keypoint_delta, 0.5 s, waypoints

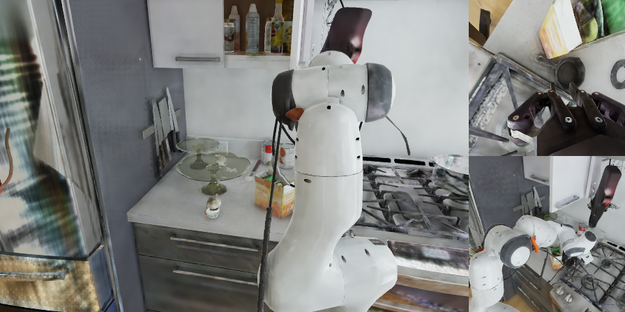R 280 552 1005, -30 94 18, -31 -28 91, 32. Camera 631, 0 38 93, 100 0 0

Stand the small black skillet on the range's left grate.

R460531511534504496537518478
